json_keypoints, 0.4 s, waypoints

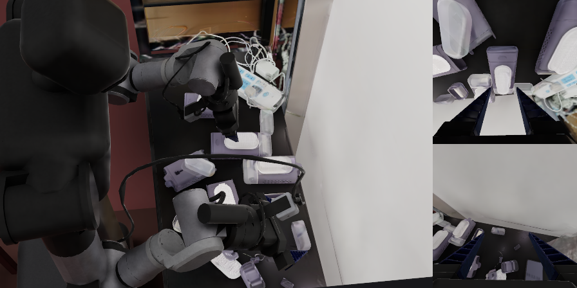R 434 -207 229, 78 16 -61, 19 -98 -1, 103. L 374 152 95, 20 -3 -98, 15 99 0, 59. Camera 196 -628 1325, 8 52 -85, 99 -16 0
{"right": {"points": [340.1, -225.5, 301.8, 422.1, -146.1, 229.9, 445.2, -267.3, 228.2]}, "left": {"points": [349.4, 155.7, 212.5, 379.6, 191.1, 95.0, 367.5, 113.4, 94.9]}}

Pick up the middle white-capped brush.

{"left": {"points": [352.9, 152.7, 164.4, 383.1, 187.9, 47.0, 371.7, 110.4, 47.0]}}
